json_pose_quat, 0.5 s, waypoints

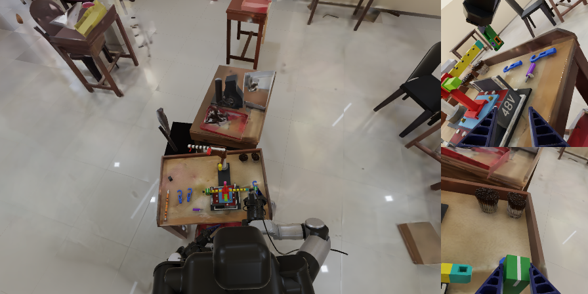R 427 -178 173, 92 -13 -37, -3 -96 28, 25. L 230 32 121, 59 -80 -12, -69 -42 -59, 32. Camera 51 19 1338, 50 -1 -87, -4 -100 -2
{"right": {"position": [0.427, -0.178, 0.173], "rotation": [0.123, 0.825, 0.066, 0.547], "gripper": 0.025}, "left": {"position": [0.230, 0.032, 0.121], "rotation": [0.098, 0.526, -0.531, 0.657], "gripper": 0.032}}

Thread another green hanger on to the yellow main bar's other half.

{"right": {"position": [0.432, -0.165, 0.174], "rotation": [0.133, 0.821, 0.096, 0.548], "gripper": 0.000}, "left": {"position": [0.230, 0.033, 0.121], "rotation": [0.098, 0.527, -0.531, 0.656], "gripper": 0.033}}
